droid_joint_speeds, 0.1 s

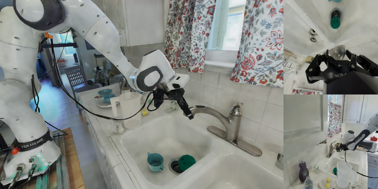R joints -22 25 -4 -118 -20 173 28, 648 -295 168, 41 -29 -86, 56 83 -1, 75. Camera 171 -684 532, 46 80 -39, 85 -52 -8

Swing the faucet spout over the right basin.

[-1.10, 0.08, 0.91, 0.00, 0.26, 0.02, -1.11, 0.20]
